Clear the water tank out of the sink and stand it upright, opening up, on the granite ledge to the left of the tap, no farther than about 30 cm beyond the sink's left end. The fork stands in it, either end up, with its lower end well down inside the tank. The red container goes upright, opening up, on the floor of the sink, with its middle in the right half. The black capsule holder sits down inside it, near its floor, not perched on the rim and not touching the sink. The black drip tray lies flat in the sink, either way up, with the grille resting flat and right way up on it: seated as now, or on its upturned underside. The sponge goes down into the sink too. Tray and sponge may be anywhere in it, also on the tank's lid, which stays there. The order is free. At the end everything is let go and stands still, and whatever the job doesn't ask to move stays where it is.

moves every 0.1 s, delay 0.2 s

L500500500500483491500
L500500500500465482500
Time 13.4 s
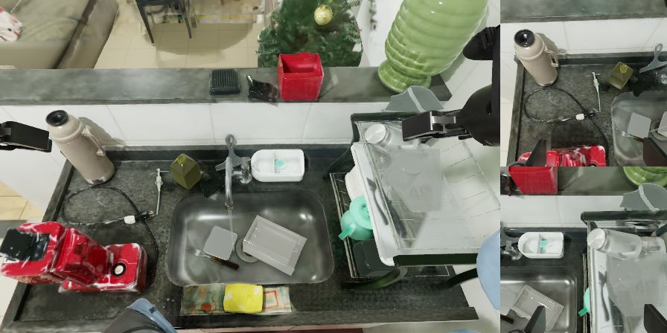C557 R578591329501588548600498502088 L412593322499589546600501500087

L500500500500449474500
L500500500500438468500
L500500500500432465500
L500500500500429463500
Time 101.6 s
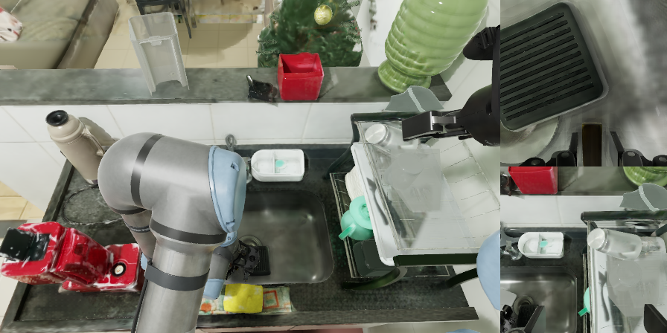C557 R578591329501588548600498502088 L492760316506600497465499406032

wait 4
L499500500500500500468
L499500500500500500468
L499500500500500500468
hold
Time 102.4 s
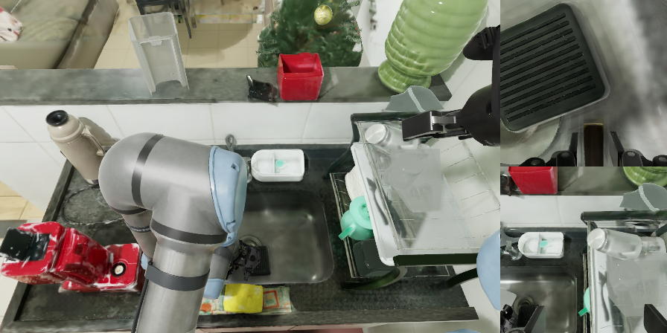C557 R578591329501588548600498502088 L492760317506600497465500407032

L499500500500500500477
L500500500500500500482
L500500500500500500482
L500500499500500500482
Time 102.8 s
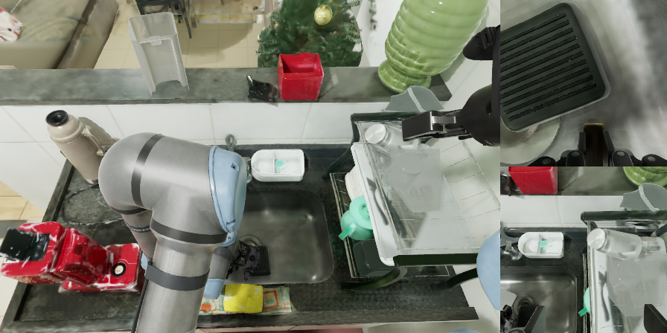C557 R578591329501588548600498502088 L492760317507600498465500407018

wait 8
L500495500
L500489499
L499485498
L500480499
L500477500
L500475501
L500478501
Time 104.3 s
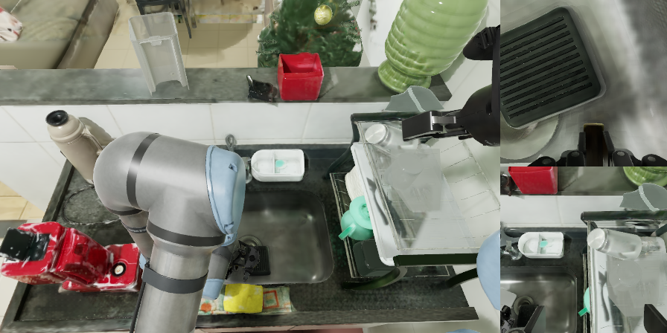C557 R578591329501588548600498502088 L492756316506600497465500407018

L500478501
L501477502
L501476502
L501475503
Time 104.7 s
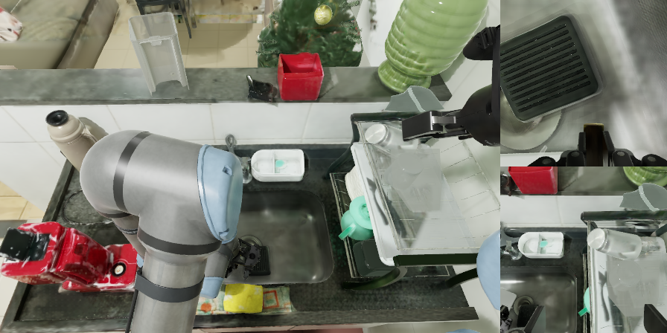C557 R578591329501588548600498502088 L492751316506600497465500407018

L501480502
L500486502
L500492501
L500495501
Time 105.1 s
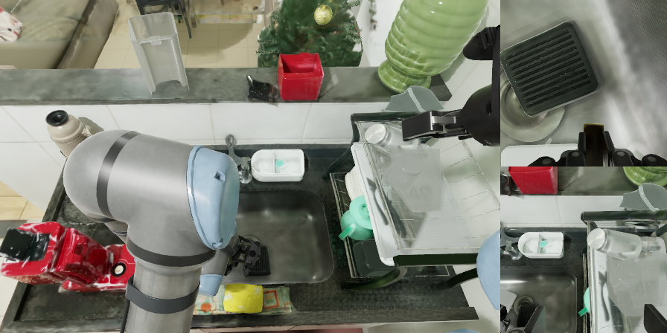C557 R578591329501588548600498502088 L492746317506600497465500407018

L500497501
L500498501
hold
hold
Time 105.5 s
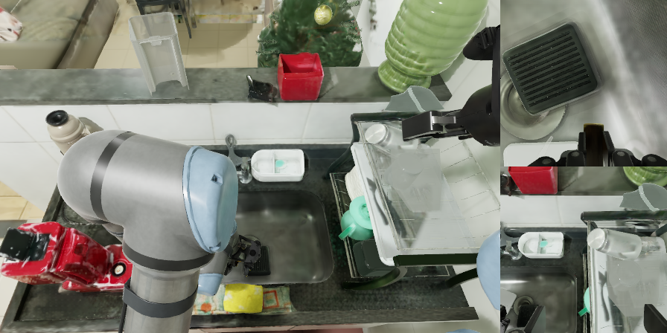C557 R578591329501588548600498502088 L492745317506600497465500407018

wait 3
L501498501500499500490
L503490504502497501490
L506478509503494502490
L511462514506491504490
L516444518508487505490
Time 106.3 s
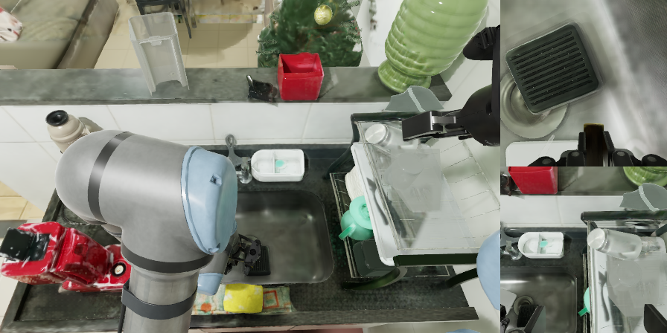C557 R578591329501588548600498502088 L492744317506600498466501406018

L521426521511484505490
L525409521514480505490
L528393518517477504490
L530379512519474502490
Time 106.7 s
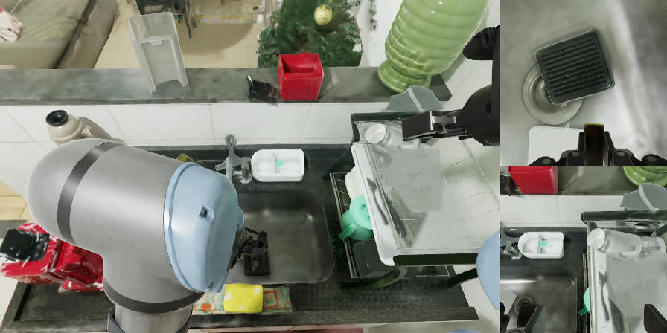C557 R578591329501588548600498502088 L496730322502600506476506403018

L530367504522472500490
L523395500517478499490
L521388492519477497490
L518382483520476495490
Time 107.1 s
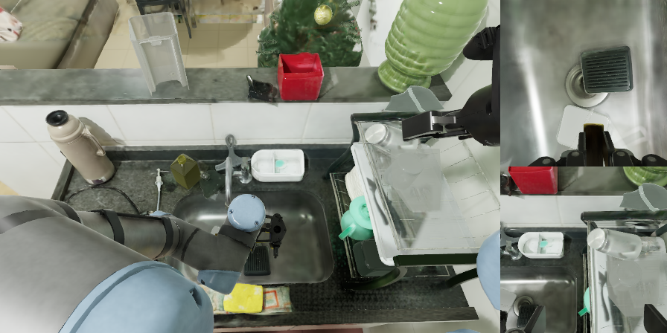C557 R578591329501588548600498502088 L503701325497598521497521402018

L515370474522473492490
L511395477518478493490
L506391469518478490490
L500390463519478488490
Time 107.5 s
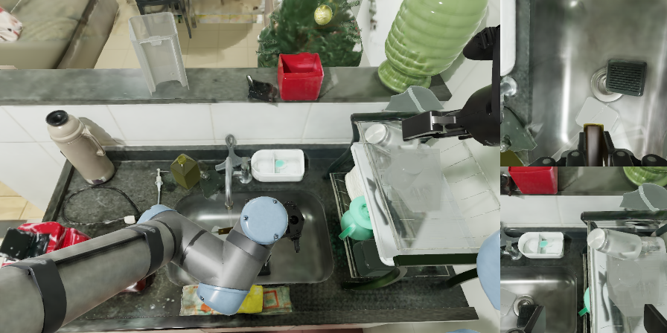C557 R578591329501588548600498502088 L507674321495593536517536408018

L495384456520477485490
L489383451520476483490
L483390449519477482490
L480402450517479482490
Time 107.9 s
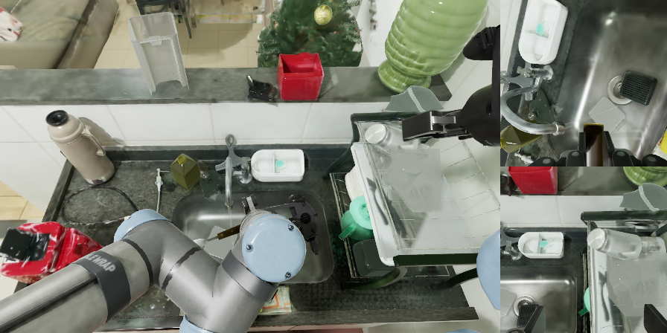C557 R578591329501588548600498502088 L507647312496587549537547420018

L478417455515482483490
L480434462512486485490
L484452472509490489490
L490469482506494493490
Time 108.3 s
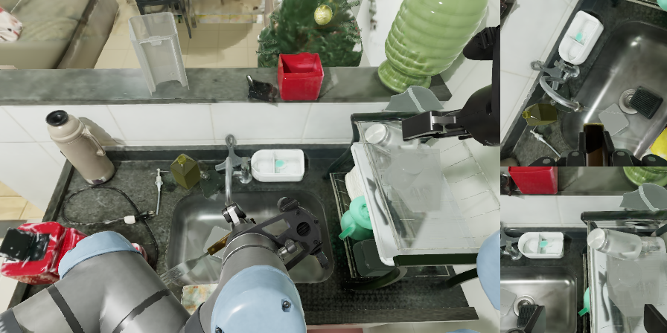C557 R578591329501588548600498502088 L502625300498580560557551435018

L494482490503497496490
L498490495502498498490
L499495497
L500497499
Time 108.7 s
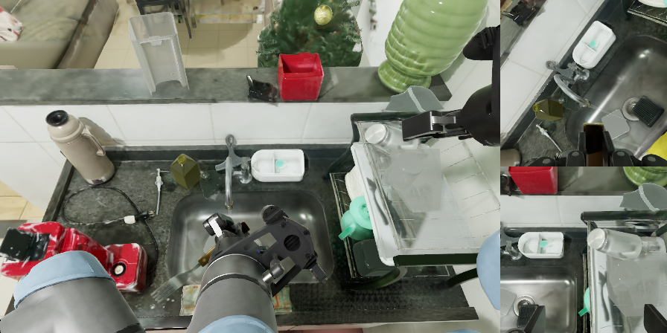C557 R578591329501588548600498502088 L499618296500577564563550440018

L500498499
hold
hold
hold
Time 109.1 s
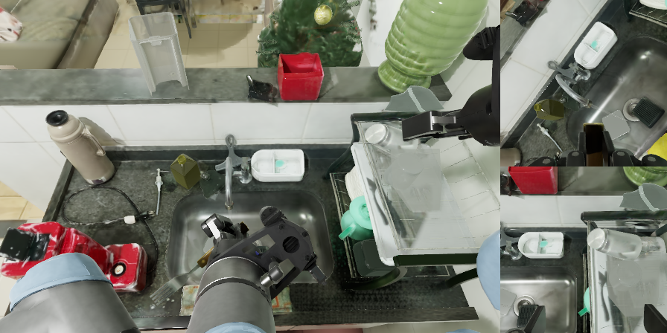C557 R578591329501588548600498502088 L499617296500576564563550441018

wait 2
L502498504
L505490515500498498490
L510478532501494495490
L515464554502490491490
L518450578504486488490
L519438603505482485490
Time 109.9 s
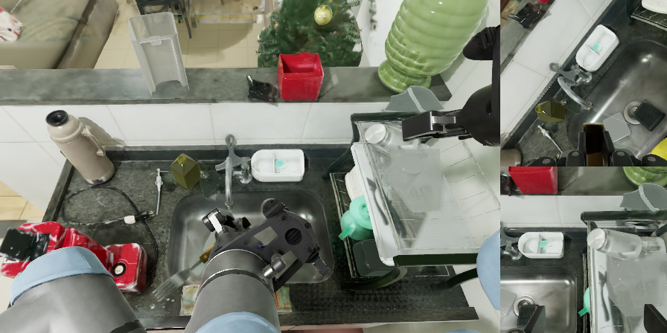C557 R578591329501588548600498502088 L501614300500576565566549443018

L514449587504485488490
L510442605506483486490
L502437624507481484490
L499449603506484487490
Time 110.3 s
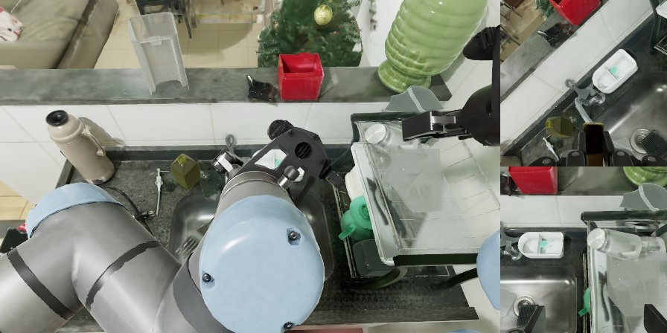C557 R578591329501588548600498502088 L505600321499574568578543454018

L490442626508481485490
L489458595506486489490
L478451619508483487490
L462446641510480485490
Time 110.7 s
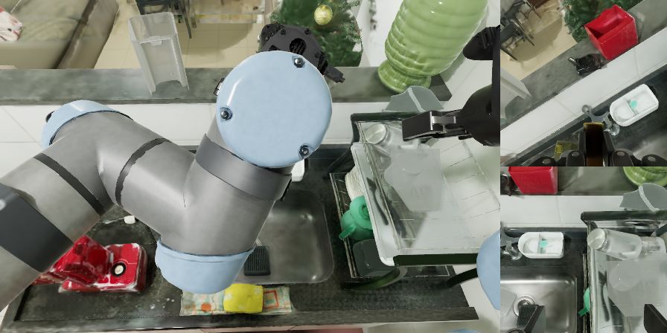C557 R578591329501588548600498502088 L505587349498570572588535469018

L466456618509483487490
L448453637511481486490
L458467602508486490490
L439464619511483488490
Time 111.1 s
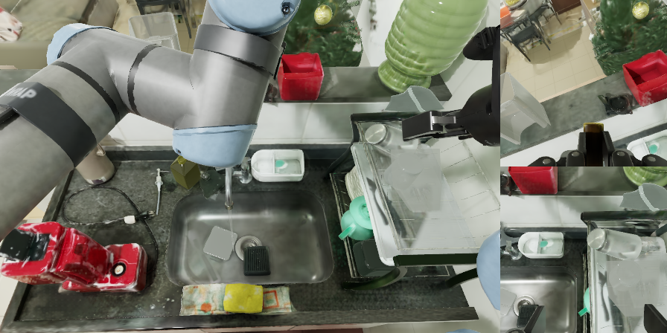C557 R578591329501588548600498502088 L498575378494565576595527484018

L451474589508487491490
L431471607510485489490
L412470618512483489490
L425476597510486491490
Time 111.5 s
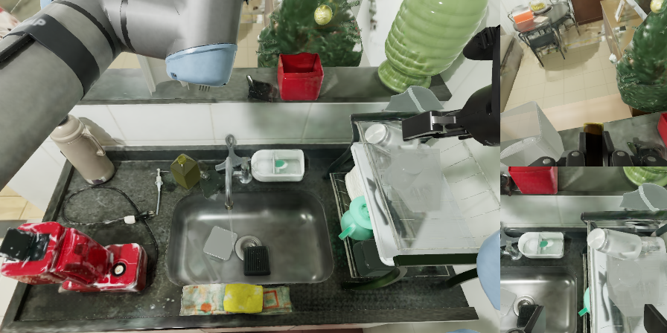C557 R578591329501588548600498502088 L485567403490559580598519498018

L410476602511485491490
L402479598512485491490
L420485575510488493490
L414487572510488493490
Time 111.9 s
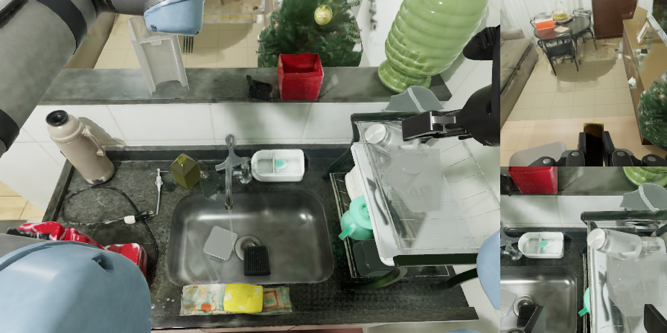C557 R578591329501588548600498502088 L466560428484553583599510512018

L417489564509489494490
L422491556508490495490
L436494544507492496490
L455497529505495497490
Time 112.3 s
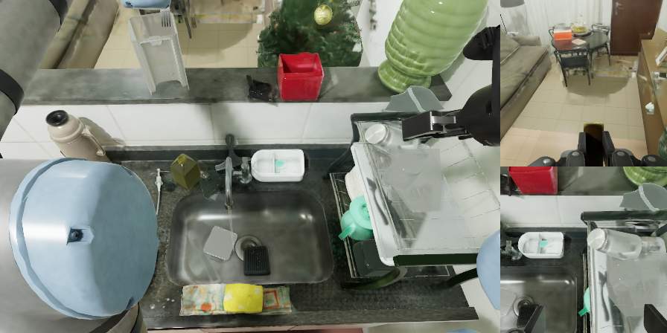C557 R578591329501588548600498502088 L445556445479547586597503522018

L472499517503497498490
L485500509
L492501505
L496502503
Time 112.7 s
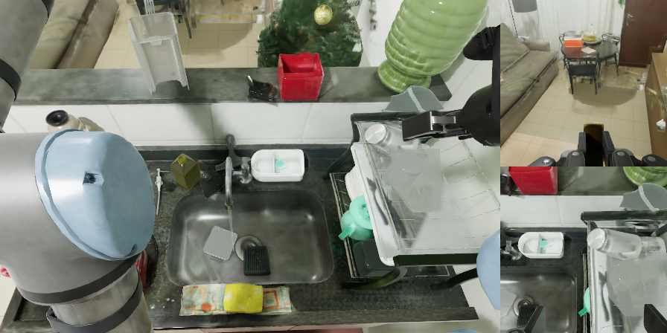C557 R578591329501588548600498502088 L435555452476544587596500526018

L497502502
L498502501
hold
hold
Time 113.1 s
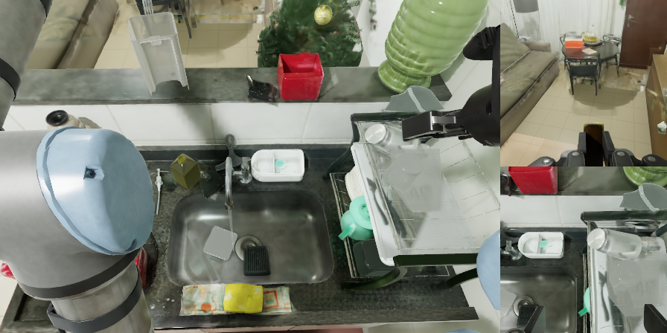C557 R578591329501588548600498502088 L434555453476544587596500527018

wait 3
L503500494503500501490
L504499489507500503490
L506497483511500504490
L507495479514500504490
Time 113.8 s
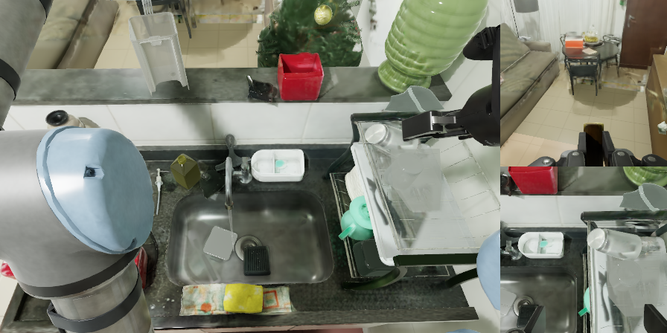C557 R578591329501588548600498502088 L434557452476543587596500527018

L508496477515500504490
L507497477514500504490
L506503482511500503490
L505509486507500502490
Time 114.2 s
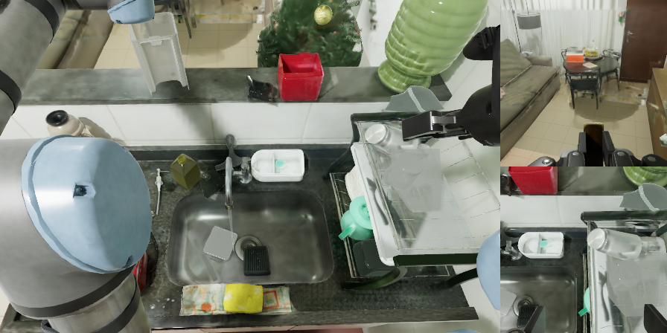C557 R578591329501588548600498502088 L436556448475532591596500527018

L504515491505500501490
L503518493
L502516495
L502517496
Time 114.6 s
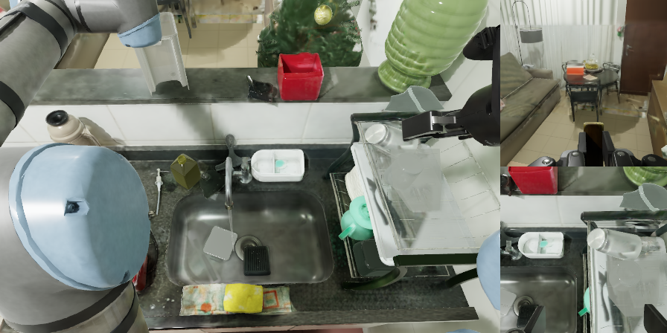C557 R578591329501588548600498502088 L436559445474526593596500527018

L502518496
L502519496
L502521497
L502519497
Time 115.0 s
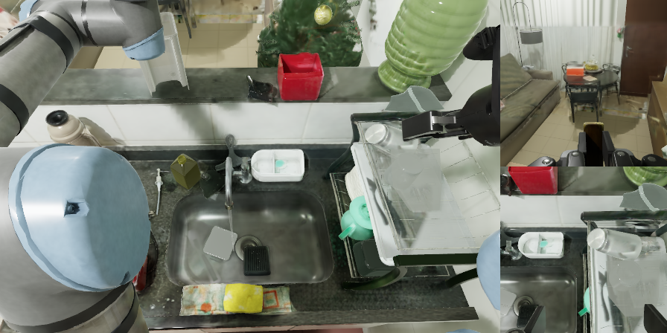C557 R578591329501588548600498502088 L437564444474526593596500527018

L501520498501500501490
L501521498
L501523498
L502524498
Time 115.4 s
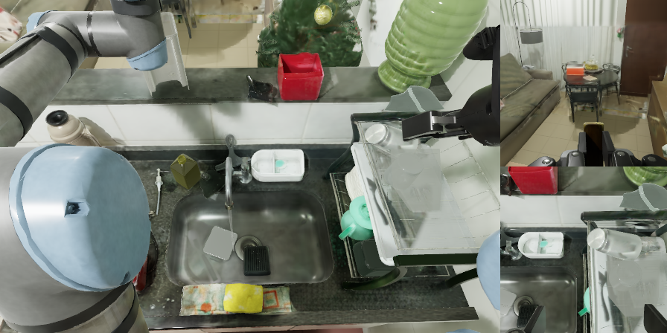C557 R578591329501588548600498502088 L437568444474525593596500527018

L502521498
L502522498
L502522498
L502523498501500500490
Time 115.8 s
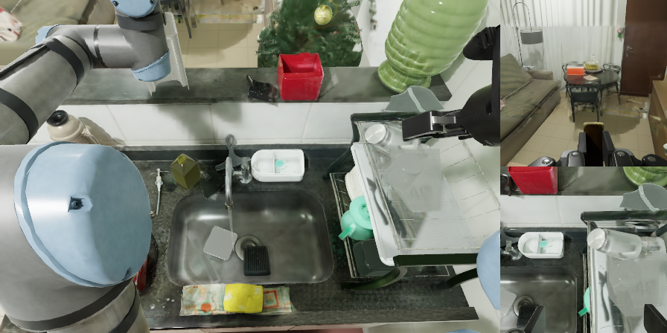C557 R578591329501588548600498502088 L437574443474524593596500527018

L502524498
L502521498
L501521498
L501520498
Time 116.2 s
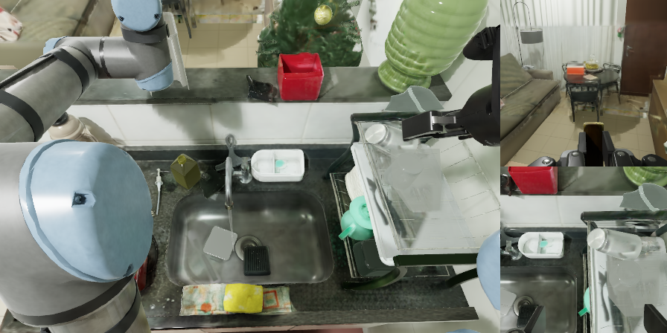C557 R578591329501588548600498502088 L437579443474524593596500527018

L501519498
L501518498
L501517499
L501515499
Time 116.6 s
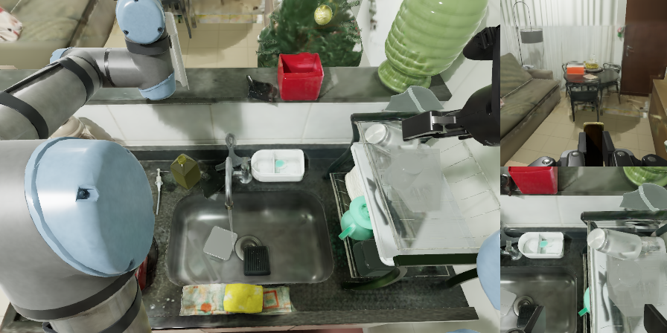C557 R578591329501588548600498502088 L437584442474524594596500527018

L502514499501500500490
L502510499
L502509499
L501509499
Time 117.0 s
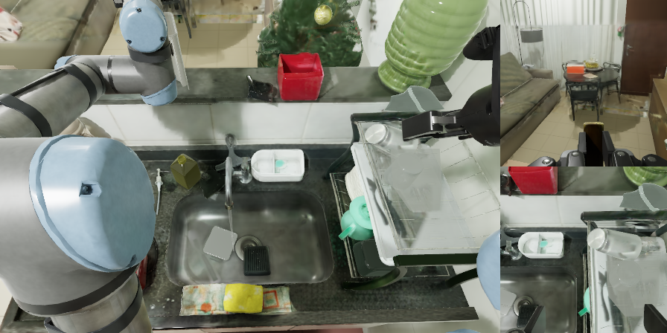C557 R578591329501588548600498502088 L437587442474523594596500527018

L501509499
L501508499
L501508500
L501507500
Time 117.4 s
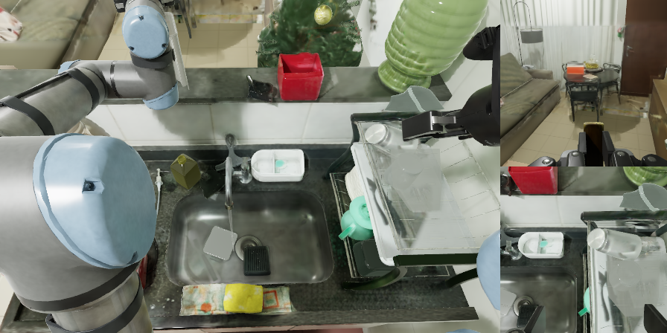C557 R578591329501588548600498502088 L437589442474523594596500527018

L501507500
L501506500
L501505500
L501504500
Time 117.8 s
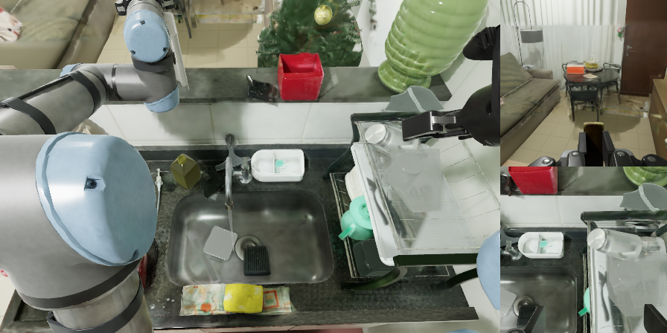C557 R578591329501588548600498502088 L437591442474523594596500527018

L501504500
L501504499
L501504499
L501504499
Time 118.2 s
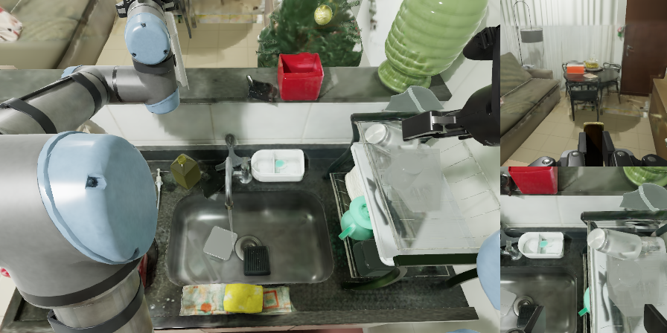C557 R578591329501588548600498502088 L437592442474523594596500527018

L501504500
L501504500
L501504500
L501505500
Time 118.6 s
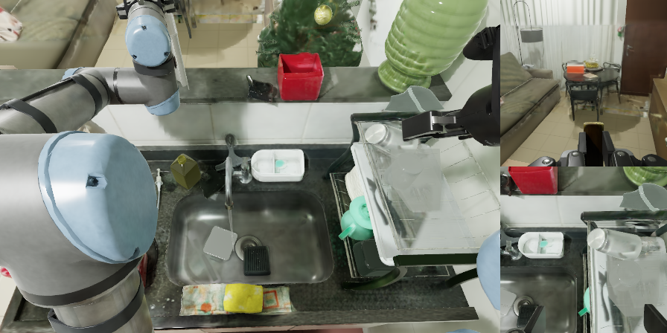C557 R578591329501588548600498502088 L437593441474523594596500527018

L501505500
L501504500
L501502500
hold
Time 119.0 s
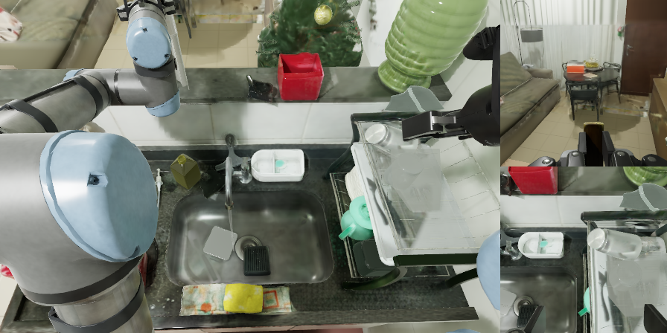C557 R578591329501588548600498502088 L437594441474523594596500527018

hold
hold
L501500500500500500532
L501500500500500500532
L501500500500500500532
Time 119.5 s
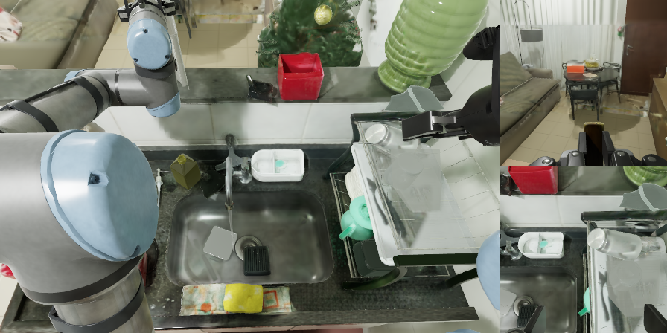C557 R578591329501588548600498502088 L437594441474523594596500527018

L500500500500500500532
L500500500500500500528
L500500500500500500512
hold
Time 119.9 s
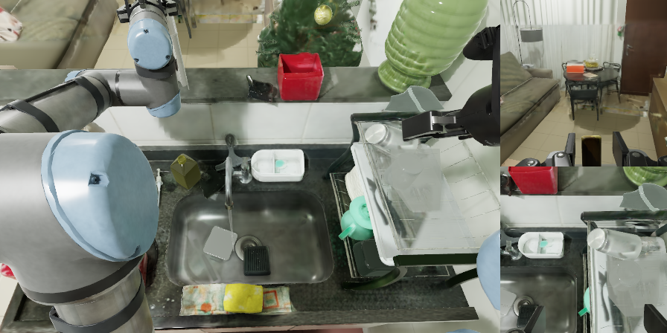C557 R578591329501588548600498502088 L438594441474523594596500527050

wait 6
L500494498
L500489495
L500483493
L500478491
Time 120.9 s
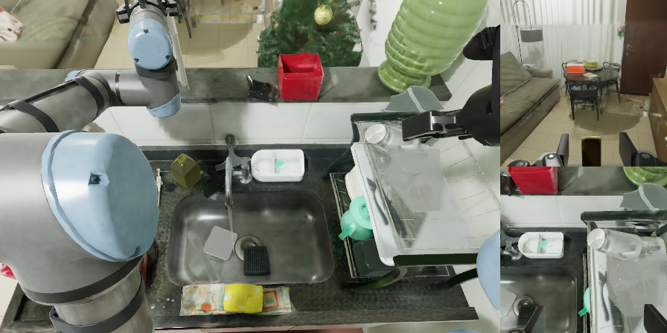C557 R578591329501588548600498502088 L438594441474523594596500527050

L500481492
L500482491499500500537
L500482489497500499537
L500481487495500499537
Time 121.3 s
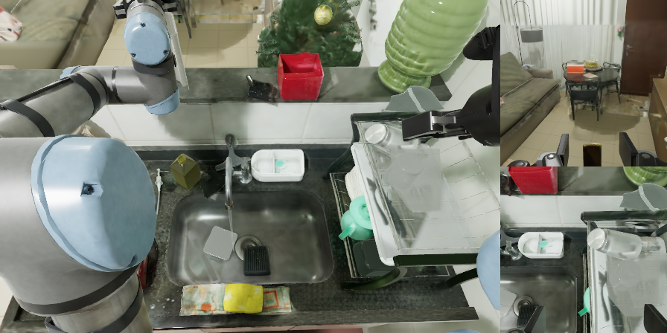C557 R578591329501588548600498502088 L438590440474523594596500527050

L500480486494500499537
L500481487494500499528
L500481486494500498512
L499481485493500498500
